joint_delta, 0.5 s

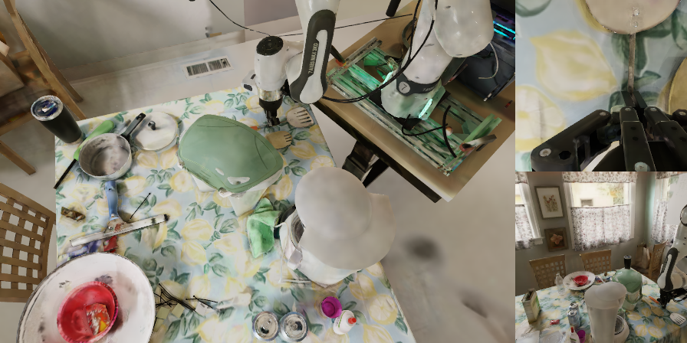R joints -42 33 1 -144 -8 175 -7, 326 -262 13, -3 3 -100, 41 91 1, 6. Camera 808 215 962, -30 -34 -89, -76 65 1

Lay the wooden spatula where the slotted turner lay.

R507493500495500496500523
